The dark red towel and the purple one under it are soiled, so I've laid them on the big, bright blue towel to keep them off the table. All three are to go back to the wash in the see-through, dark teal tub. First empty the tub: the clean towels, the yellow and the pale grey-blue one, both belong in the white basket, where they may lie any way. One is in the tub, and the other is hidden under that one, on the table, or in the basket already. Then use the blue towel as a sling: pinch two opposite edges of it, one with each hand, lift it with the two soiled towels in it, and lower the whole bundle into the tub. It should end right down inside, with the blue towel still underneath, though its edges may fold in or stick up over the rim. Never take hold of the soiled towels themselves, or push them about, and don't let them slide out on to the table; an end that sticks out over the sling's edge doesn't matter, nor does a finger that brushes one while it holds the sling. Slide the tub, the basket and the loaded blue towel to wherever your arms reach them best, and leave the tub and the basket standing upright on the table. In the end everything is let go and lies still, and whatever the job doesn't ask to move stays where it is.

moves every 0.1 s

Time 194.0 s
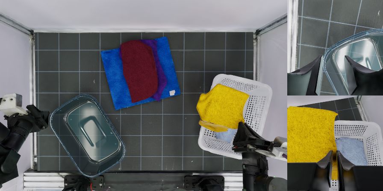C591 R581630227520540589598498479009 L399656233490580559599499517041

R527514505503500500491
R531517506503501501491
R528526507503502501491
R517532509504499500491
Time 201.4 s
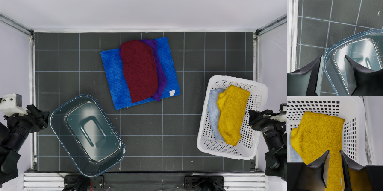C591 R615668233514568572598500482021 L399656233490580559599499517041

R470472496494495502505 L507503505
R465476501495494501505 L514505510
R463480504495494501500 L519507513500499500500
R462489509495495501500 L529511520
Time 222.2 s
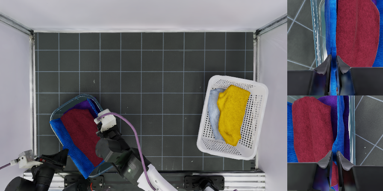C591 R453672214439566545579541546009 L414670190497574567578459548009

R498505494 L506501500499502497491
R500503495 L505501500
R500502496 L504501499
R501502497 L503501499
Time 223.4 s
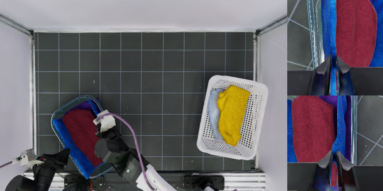C591 R453673213440567543579540546009 L415671190501574567577457547009

hold
R500499500500500501522 L499499499500500501521
R500499500500500501522 L499499499500500501521
R500499500500500501519 L499499499500500501520
L498498501
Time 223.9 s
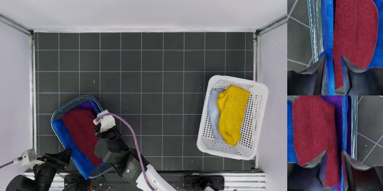C591 R453673213440567543579541546029 L416671189501576565577458547029

L498497503
L498497503
L498497503
L497497503
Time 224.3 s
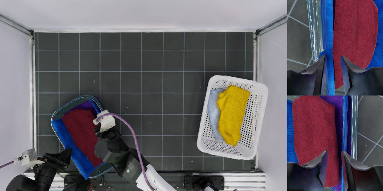C591 R453673213440567543579541546029 L416672189502576565577458547029

L497497503
R504496499 L496493500
R508491497 L495488497
R516483493 L494480492
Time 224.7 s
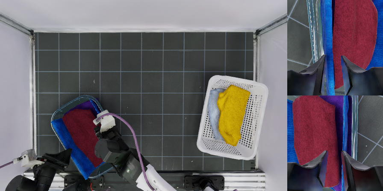C591 R453673213440567543579541546029 L415670190501575566578458547029

R523474490 L494474486
R529466487 L495471480
R531459488 L498470477498501498500
R535453493502501500500 L496468476496502498500
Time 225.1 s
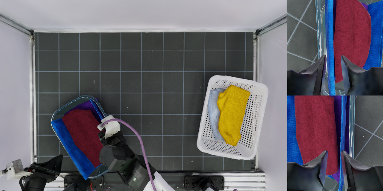C591 R459666208440568542579541547029 L411659186495572569578460548029

R539452495503501499500 L493467477495503499500
R546453502504501496500 L488469482493504500500
R554456508505502493500 L486472486492505501500
R549464510504502492500 L491482489492505500500
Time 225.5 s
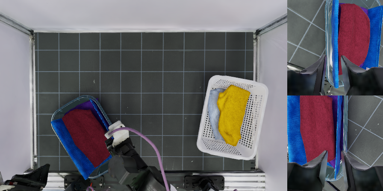C591 R470654207442568544579538548029 L404647183491574566580465550029

R539470509504501494500 L496489491494504499500
R527472507504501496500 L501495492495503498500
R521474506504501498500 L501497492496502498500
R518473506504501499500 L500497494497502498500
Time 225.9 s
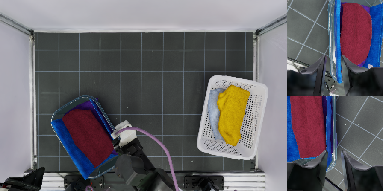C591 R477652208446572543582532548029 L402644182491576564582469549029

R517471507505501501500 L499498495497501498500
R516469508505501501500 L499498496498501497500
R515469508505502502500 L499497496498500498500
R514469508505502502500 L499497496
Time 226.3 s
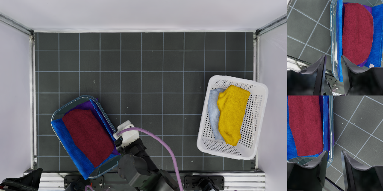C591 R479650208447573543582530549029 L401642181491577563582470549029

R512472507505502502500 L501498497498500497500
R510474507504502502500 L502499497498500497500
R508475507504502503500 L502501497498500497500
R508476507504502503500 L502502496498500497500
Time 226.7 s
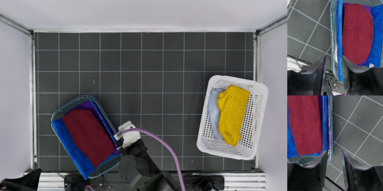C591 R480649208448573544582529549029 L401642181491577563582470549029

R508478507504502503500 L502502496499500497500
R507478507504502503500 L502502496499500497500
R506479506504502503500 L502501497
R503483503503501503500 L503500499
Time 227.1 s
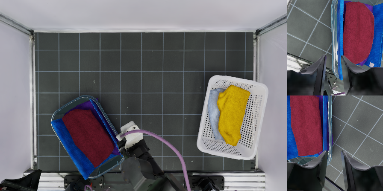C591 R482644210447571546582530549029 L401642180491578562581470550029

R502493501 L503499501
L502499501
R500505501
R500506501
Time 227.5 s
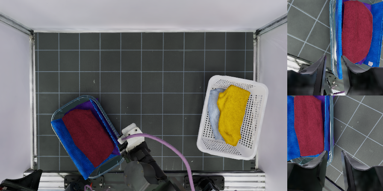C591 R482642210445569547581531549029 L402642180493578562581469549029

R500506501
R499506501
R500506501
R500506501
R499505501
R499505501
R499505501
R499505501
R499505501
R500504500
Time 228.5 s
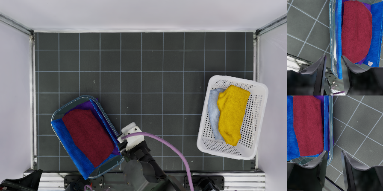C591 R482643210446570547582530549029 L402642180493578562582468549029

hold
hold
hold
hold
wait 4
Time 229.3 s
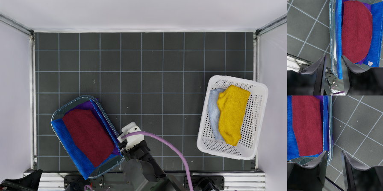C591 R482644210446570547582530549029 L402642180493578562582468549029

hold
hold
R499498500
R499498500
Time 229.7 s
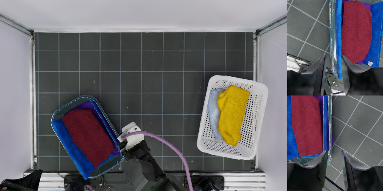C591 R482644210447571547582530549029 L402642180493578562582468549029

R499498500
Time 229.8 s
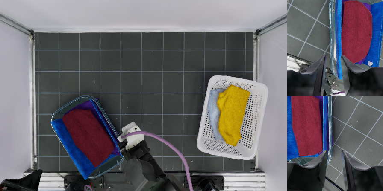C591 R482644210447571547582530549029 L402642180493578562582468549029

done
